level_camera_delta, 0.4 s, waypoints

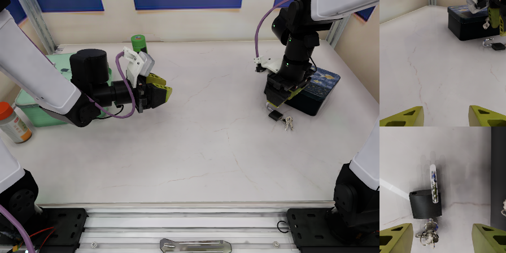R 249 420 475, 5 100 4, 80 -7 59, 44. L -73 367 475, 86 23 46, 48 -1 -88, 32. Camera 477, -2 74 67, 100 3 0

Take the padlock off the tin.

R493500491495495506501 L500500500500500500501
